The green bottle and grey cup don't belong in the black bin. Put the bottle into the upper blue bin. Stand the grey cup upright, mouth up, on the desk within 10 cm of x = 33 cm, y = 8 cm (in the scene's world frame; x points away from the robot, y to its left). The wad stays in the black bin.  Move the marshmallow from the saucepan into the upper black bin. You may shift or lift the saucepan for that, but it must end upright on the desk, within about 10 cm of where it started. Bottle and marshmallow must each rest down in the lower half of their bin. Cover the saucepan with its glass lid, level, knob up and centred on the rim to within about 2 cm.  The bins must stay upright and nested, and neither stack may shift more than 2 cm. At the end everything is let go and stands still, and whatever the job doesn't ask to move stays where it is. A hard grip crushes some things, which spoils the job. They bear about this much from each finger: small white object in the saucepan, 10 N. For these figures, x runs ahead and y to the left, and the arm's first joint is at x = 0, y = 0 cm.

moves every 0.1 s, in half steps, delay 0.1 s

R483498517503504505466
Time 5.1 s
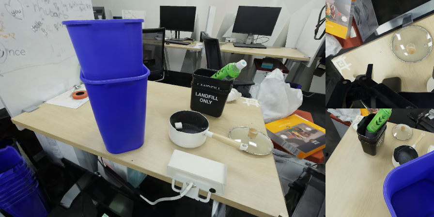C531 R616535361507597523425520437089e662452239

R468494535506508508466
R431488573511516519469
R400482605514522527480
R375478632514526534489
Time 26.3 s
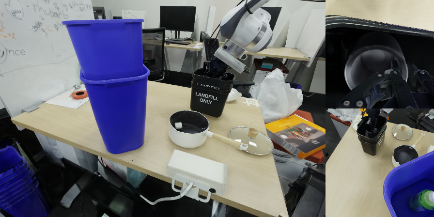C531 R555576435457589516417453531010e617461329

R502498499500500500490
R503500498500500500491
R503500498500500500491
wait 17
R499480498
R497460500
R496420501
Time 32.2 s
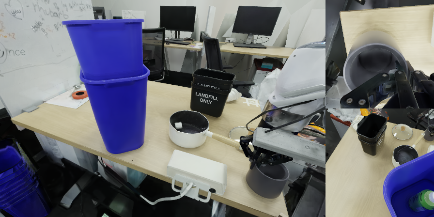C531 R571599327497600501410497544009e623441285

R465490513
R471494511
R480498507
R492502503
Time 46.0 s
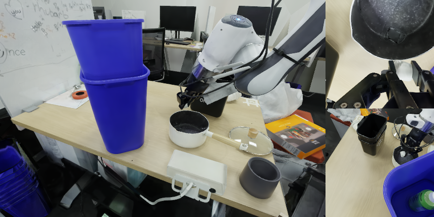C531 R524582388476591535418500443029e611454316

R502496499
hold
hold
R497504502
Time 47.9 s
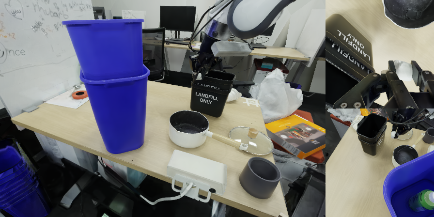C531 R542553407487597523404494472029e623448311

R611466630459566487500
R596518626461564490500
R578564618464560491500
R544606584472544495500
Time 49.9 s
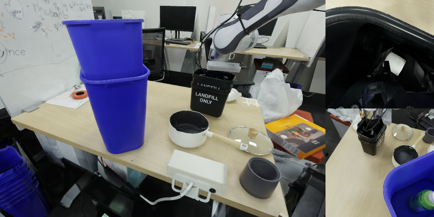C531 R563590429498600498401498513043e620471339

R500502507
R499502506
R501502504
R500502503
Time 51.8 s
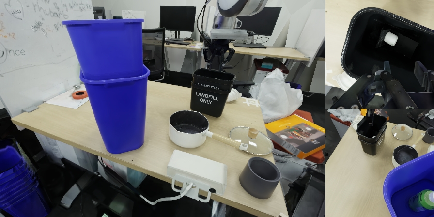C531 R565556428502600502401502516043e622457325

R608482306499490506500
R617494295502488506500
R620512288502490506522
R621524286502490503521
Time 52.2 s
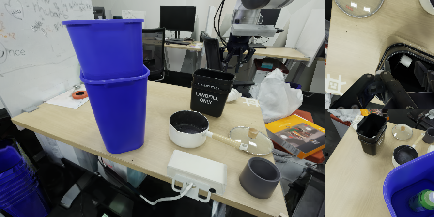C531 R578554406500600501401500511045e628445306

R611552297501490502519
R603574310501490502509
R583606351501492502500
R564628386
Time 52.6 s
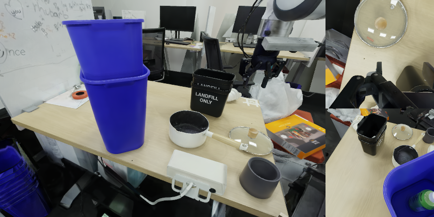C531 R591563381501600500400501507064e631440288

R541640430
R523644457
R514622478
R508602490
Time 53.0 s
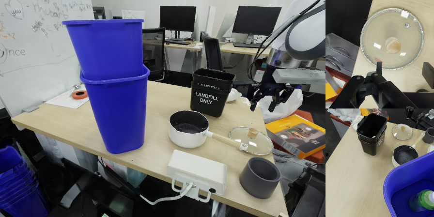C531 R595583373500600501400500506064e631440290

R508566497
R510536498
R510512500
R511500502
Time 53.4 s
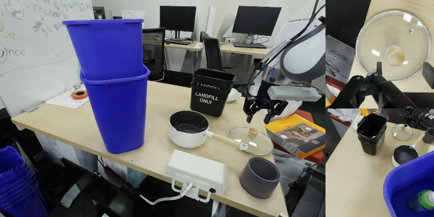C531 R594591372499600500400499505064e630442299

R511496502
R512498499
R512498499
R510498498
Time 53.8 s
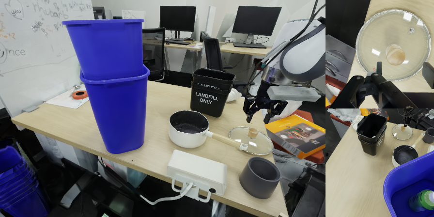C531 R595591373499600501400499506064e630442299

R507498495
R504498495
R503498493
R503498493
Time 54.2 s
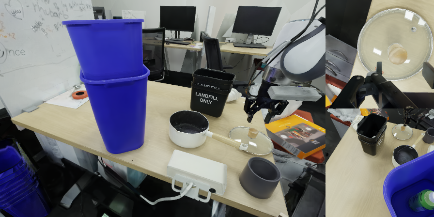C531 R596591373499600501400499506064e630442299

R501498494
R500498497
R500498497
hold
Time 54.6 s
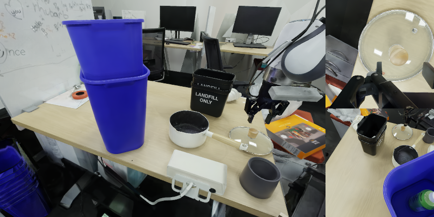C531 R596591373500600501400500506064e630442299

hold
hold
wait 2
R496522501
R496544501
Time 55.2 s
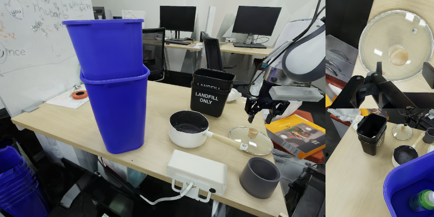C531 R596591372500600501400500506064e630442300

R496568501
R496586501
R495588503
R496582505494500502500
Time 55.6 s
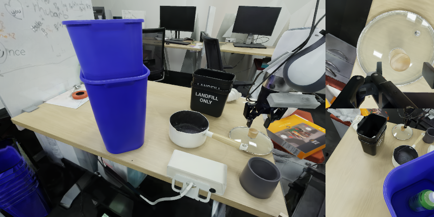C531 R596599372500600502400500505064e629444305

R496560508
R494538512
R494522516
R494514516
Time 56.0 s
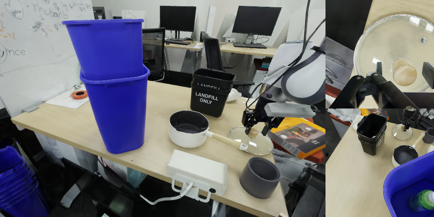C531 R596605371499600501400499505064e628447312

R495512513499500498460
R496512512499500498460
R497512510499500498460
R497510507497500500460
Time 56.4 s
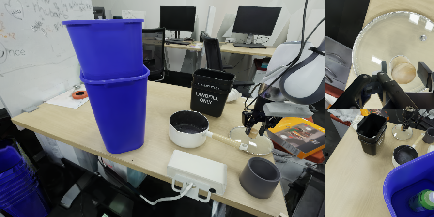C531 R595605372499600501400499505041e628448313

R500508503497500500460
R502506499497500500464
R502506496497500500464
R504506495497500500464
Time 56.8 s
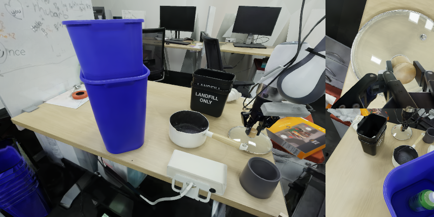C531 R595605373499600501400499505037e628448313

R504506495
R504506495
R504506495
R504506495
R504506495
R504506495
R504506495
R504506495
R504506495
R504506495
R504506495
R504506495
R504506495
R504506495
R504506495
R504506495
R504506495
R504506495
R504506495
R504484495
R504462495
R504418495
R504374495
R503328498
R505300497504496499490
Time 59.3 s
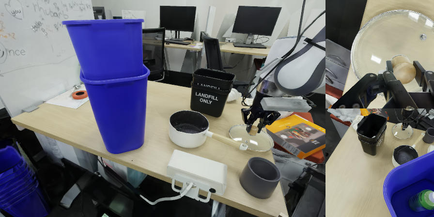C531 R594597374499600497400500507037e629445306

R472310495506490498490
R438332495504486499490
R386384495502478499490
R348430499500474500490
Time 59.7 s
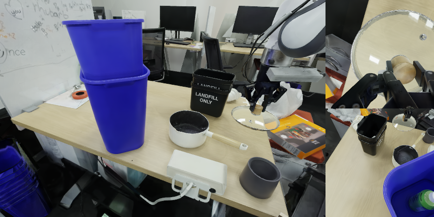C531 R588574375502600499400502502037e629441291

R325464505496472501490
R317482514494474499490
R319490525493474497490
R321492531493474497490
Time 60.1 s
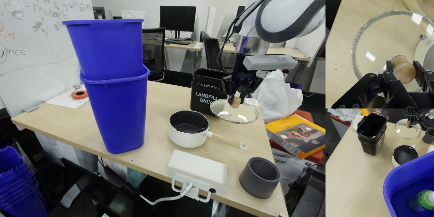C531 R562570374502600499401502487037e625443296

R325490533493476497490
R328488530493476497490
R364508525496482498490
R396528519497486500490
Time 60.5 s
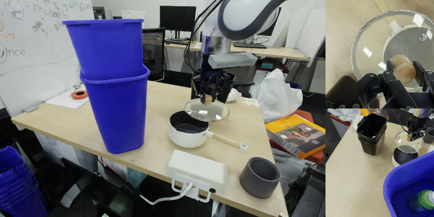C531 R538571378504600497403503474037e617449310

R439540514497492500490
R468540510
R482532510
R487524509
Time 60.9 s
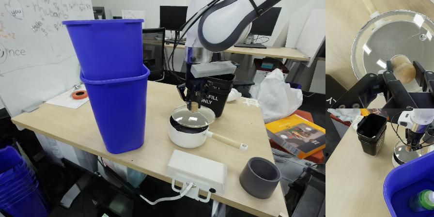C531 R532581378506600493404503471037e611456319

R484504509505500504490
R485490506507500503490
R485478506507500503490
R485472506507500503490
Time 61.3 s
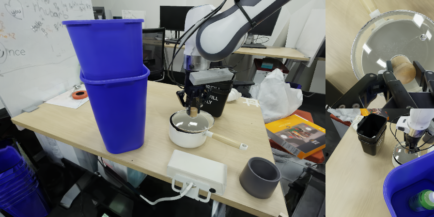C531 R532585379506600493404504472037e610458321

R485472506505498504490
R486474505505498504490
R491476504505498504490
R497482500
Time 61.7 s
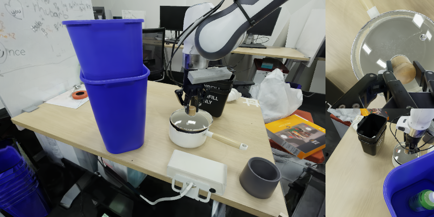C531 R530583380505600494404503471037e610458321

R502486496
R505492497
R508496494
R507502493
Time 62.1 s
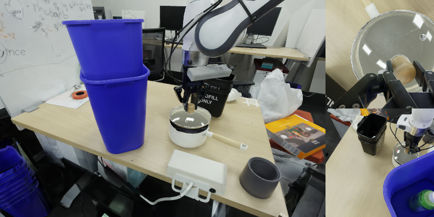C531 R529581380504600496404503471037e610457320

R507504493
R505502497
hold
hold
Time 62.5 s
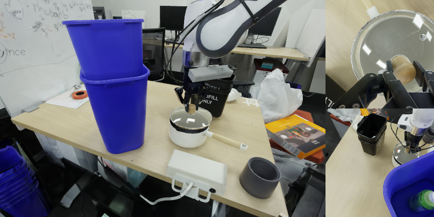C531 R530582379504600496404503471037e610457319

hold
hold
hold
hold
hold
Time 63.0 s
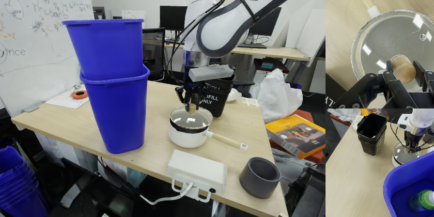C531 R531581380504600496404503471037e611456319

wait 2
R497508500
R497516500
R496524501
R496530501
R493532505501500502490
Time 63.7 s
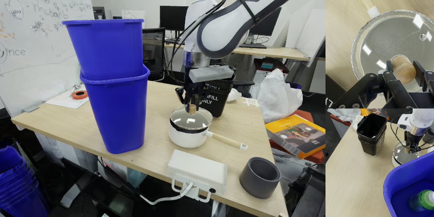C531 R531582379504600496404503471037e611457319

R492534506503500505490
R493530507506500505490
R496526508507500507490
R497520507508500504490
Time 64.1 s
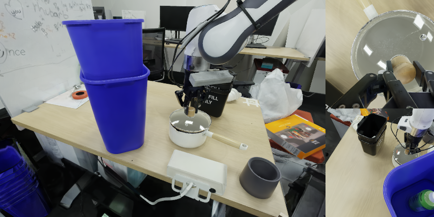C531 R530586379500600498404500471037e611457320

R500514507
R502510506
R502506506
R502506506502502499522
